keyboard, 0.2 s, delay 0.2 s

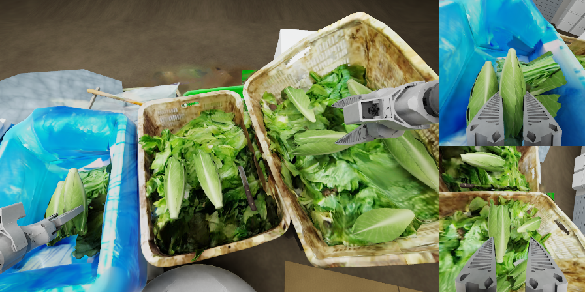R 334 425 355, -5 85 52, -8 -52 85, 93. L -495 685 185, 3 77 64, 96 -21 20, 57. Camera 1046, 1 84 55, 100 -1 0

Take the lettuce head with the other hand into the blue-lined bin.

R> a1 f1 s1 x1 L> a1 s1 x3
